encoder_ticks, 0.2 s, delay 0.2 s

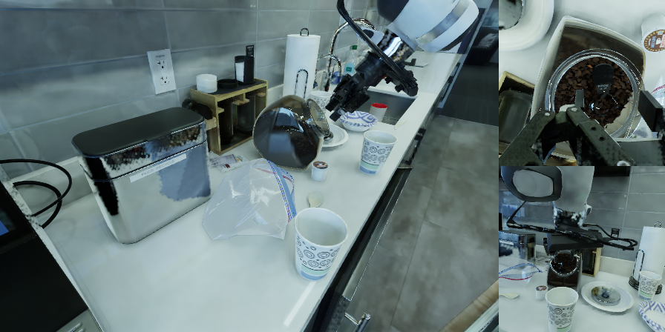R joints 1 -5 -1 -138 47 145 -98, 552 64 174, 33 42 -84, -86 50 -9, 58. Camera 82 568 413, 74 -39 -54, -46 -89 1
2060,1988,2040,477,2583,3700,935,58

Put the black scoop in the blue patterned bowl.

2069,1998,2032,482,2594,3704,928,58
